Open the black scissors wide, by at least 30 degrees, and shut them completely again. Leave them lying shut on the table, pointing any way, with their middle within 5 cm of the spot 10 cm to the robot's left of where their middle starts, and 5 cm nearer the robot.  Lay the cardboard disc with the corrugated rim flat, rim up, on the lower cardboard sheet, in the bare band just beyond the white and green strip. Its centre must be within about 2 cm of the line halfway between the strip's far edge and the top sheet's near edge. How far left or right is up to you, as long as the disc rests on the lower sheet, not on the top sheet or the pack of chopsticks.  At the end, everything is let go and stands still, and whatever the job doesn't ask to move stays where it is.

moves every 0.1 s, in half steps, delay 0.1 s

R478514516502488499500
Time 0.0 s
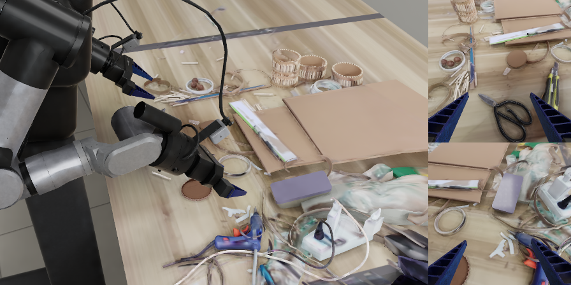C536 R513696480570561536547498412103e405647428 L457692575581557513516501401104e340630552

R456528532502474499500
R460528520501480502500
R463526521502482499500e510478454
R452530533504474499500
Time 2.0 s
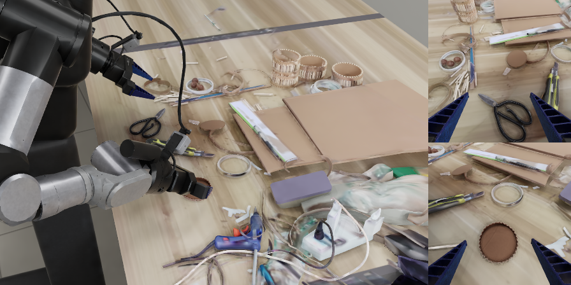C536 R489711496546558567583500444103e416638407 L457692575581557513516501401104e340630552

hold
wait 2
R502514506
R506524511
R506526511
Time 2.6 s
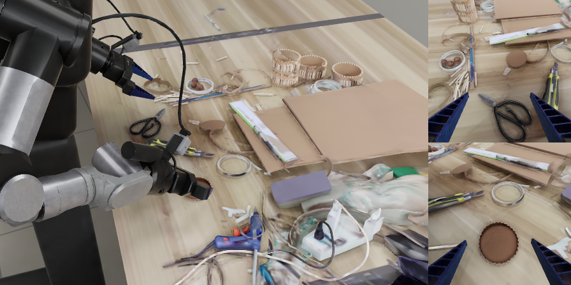C536 R489714498546558568583500444103e417640408 L457692575581557513516501401104e340630552

R505520509
R503516508
R502512506
R501512502
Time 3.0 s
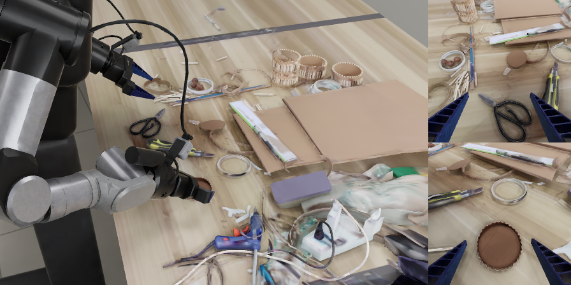C536 R490717499546558567583500444103e418642409 L457692575581557513516501401104e340630552

R500512500
R500512500
R501512502
R501508502
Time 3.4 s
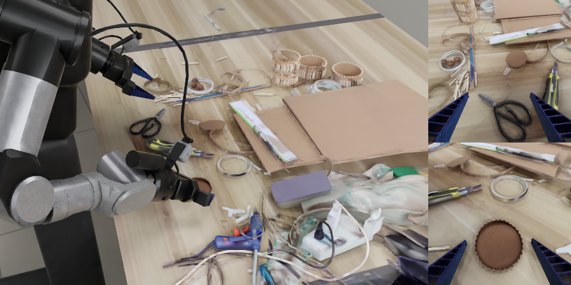C536 R490719499546558567583500444103e419642410 L457692575581557513516501401104e340630552

hold
hold
hold
R498500501502500499461
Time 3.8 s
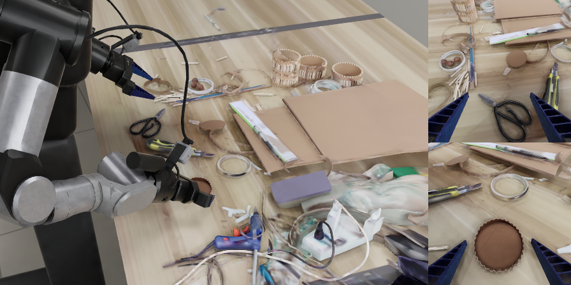C536 R490720499546558567583500444103e419642410 L457692575581557513516501401104e340630552

R498500501502500499461
R499502498500500500475
R500500500500500500490
R500500500500500500490
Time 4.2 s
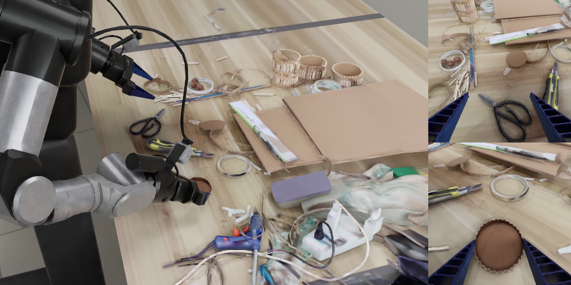C536 R490720499546557568583500444076e419642410 L457692575581557513516501401104e340630552

R500500500500500500490
R506454504
R512408511
R533416529
